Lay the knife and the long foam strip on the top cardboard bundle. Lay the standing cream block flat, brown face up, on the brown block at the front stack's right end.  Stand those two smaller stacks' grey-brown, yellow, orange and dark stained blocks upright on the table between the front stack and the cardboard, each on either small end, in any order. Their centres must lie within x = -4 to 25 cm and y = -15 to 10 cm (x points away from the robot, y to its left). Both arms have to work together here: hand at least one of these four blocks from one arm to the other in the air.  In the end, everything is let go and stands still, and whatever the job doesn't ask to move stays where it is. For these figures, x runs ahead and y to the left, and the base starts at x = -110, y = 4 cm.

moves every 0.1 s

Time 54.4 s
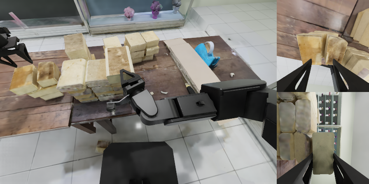C560 R485578316448500585499400499045e585568296 L374588336500600500591500541057e374506266

R501510500
R501508499
R501506499
R501506498
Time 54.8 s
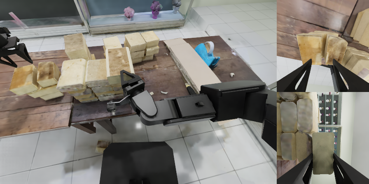C560 R485579316448500586499400500045e585569295 L374588336500600500591500541057e374506266

R501504499
hold
hold
hold
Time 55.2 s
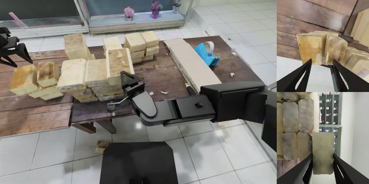C560 R485580316448501586499400500045e585570295 L374588336500600500591500541057e374506266

R501501500500500500533
R500500500500500500533
R501501500500500500522
R501500500500500500505
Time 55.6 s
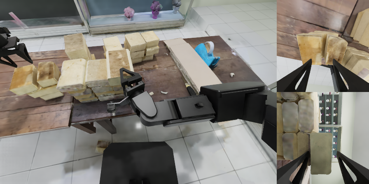C560 R485580316448501586499400500077e586570294 L374588336500600500591500541057e374506266

hold
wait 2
R507500488
R514500475
R521503468497500501500
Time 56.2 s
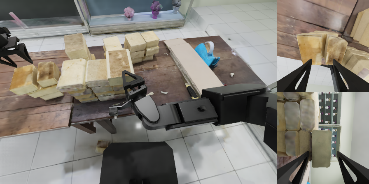C560 R488580311450500586499400499078e588571292 L374588336500600500591500541057e374506266

R522503468496500502500
R525504483493504505500
R528508494488508508500e523513471
R531511502486510508496e524514468
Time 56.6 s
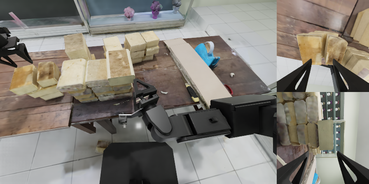C560 R498585306456507590506401511077e595575284 L374588336500600500591500541057e374506266

R533510505486511510500
R533506507488511509500
R532507507488511508500
R531508506488511509500
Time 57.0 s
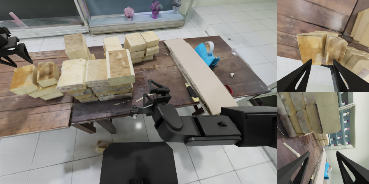C560 R510590309469520593521406527074e603577275 L374588336500600500591500541057e374506266

R532508506488511509500e520502475
R532508506487511509495e520501474
R533508506487511510495
R531505507489511509495
